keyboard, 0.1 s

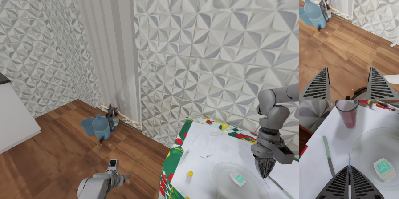R 555 635 301, 11 95 -30, -99 12 3, 2. L -194 844 396, 2 86 51, 100 -2 -1, 119. Base. Camera 692, 0 54 84, 100 0 0

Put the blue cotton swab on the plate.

R> a15 r1 s5 k1 e1 j1
